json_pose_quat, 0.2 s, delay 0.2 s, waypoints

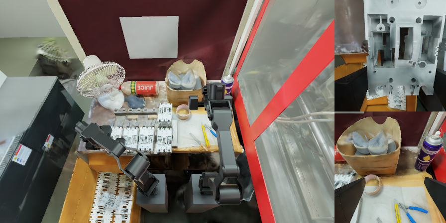R 353 -134 279, 77 1 -64, 1 -100 -1, 86. L 183 350 98, 17 -4 -98, -6 -100 3, 70. Camera -155 33 978, 53 2 -85, 1 -100 -2
{"right": {"position": [0.353, -0.134, 0.279], "rotation": [0.007, -0.905, -0.003, -0.425], "gripper": 0.086}, "left": {"position": [0.183, 0.350, 0.098], "rotation": [0.016, 0.996, -0.027, 0.088], "gripper": 0.070}}

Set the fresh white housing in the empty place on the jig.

{"right": {"position": [0.354, -0.134, 0.279]}, "left": {"position": [0.182, 0.348, 0.084], "rotation": [0.016, 0.996, -0.026, 0.084], "gripper": 0.060}}
